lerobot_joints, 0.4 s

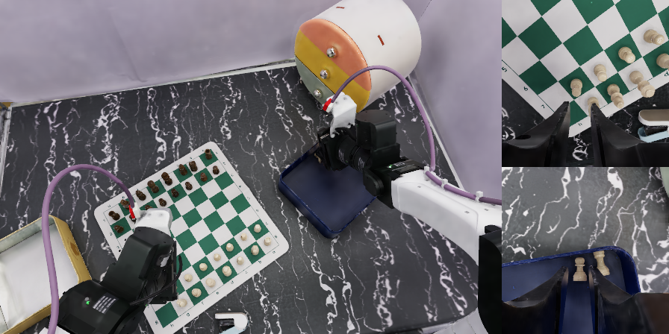R joints 6 105 57 9 -13 -9, 457 -228 63, 73 29 -62, 37 -93 0, 22. L joints -35 79 51 -40 -7 -25, 228 152 87, 40 -12 -91, -17 -98 5, 21. Camera 144 2 754, 39 -7 -92, -18 -98 0
{"right_j1.pos": 5.9, "right_j2.pos": 105.2, "right_j3.pos": 56.9, "right_j4.pos": 8.6, "right_j5.pos": -12.7, "right_j6.pos": -8.7, "right_grip.pos": 23, "left_j1.pos": -35.3, "left_j2.pos": 79.0, "left_j3.pos": 50.9, "left_j4.pos": -39.8, "left_j5.pos": -7.3, "left_j6.pos": -24.8, "left_grip.pos": 22}

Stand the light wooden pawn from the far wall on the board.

{"right_j1.pos": 5.3, "right_j2.pos": 106.2, "right_j3.pos": 55.1, "right_j4.pos": 8.7, "right_j5.pos": -13.6, "right_j6.pos": -10.3, "right_grip.pos": 23, "left_j1.pos": -35.3, "left_j2.pos": 79.1, "left_j3.pos": 50.9, "left_j4.pos": -39.7, "left_j5.pos": -7.3, "left_j6.pos": -24.8, "left_grip.pos": 25}
